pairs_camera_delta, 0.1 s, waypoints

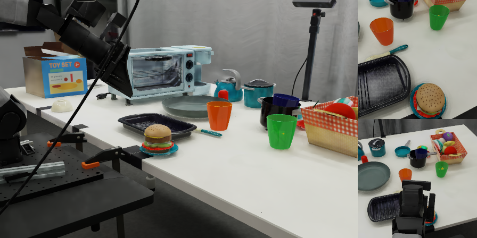R -132 -70 930, 78 50 37, 28 23 -93, 73. Camera 328, 0 -97 -26

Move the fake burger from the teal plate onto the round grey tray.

position x=+0 y=+19 z=-7 rotation rx=+0.5 ry=+2.4 rz=+1.1
